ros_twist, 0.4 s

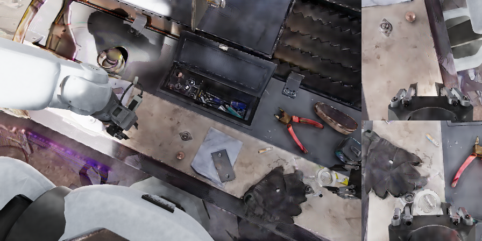R 355 -412 64, 0 26 -97, 100 -3 -1, 56. L 245 187 52, -2 -13 -99, -98 20 -1, 37. Camera 144 -30 773, 27 12 -96, 40 -91 0

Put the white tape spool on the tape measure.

right_twist: {linear: {x: 0.119, y: -0.073, z: 0.001}, angular: {x: -0.01, y: 0.00, z: -0.59}}
right_gripper: {position: 0.043}
left_twist: {linear: {x: 0.003, y: -0.147, z: 0.003}, angular: {x: 0.03, y: -0.01, z: -0.70}}
left_gripper: {position: 0.038}
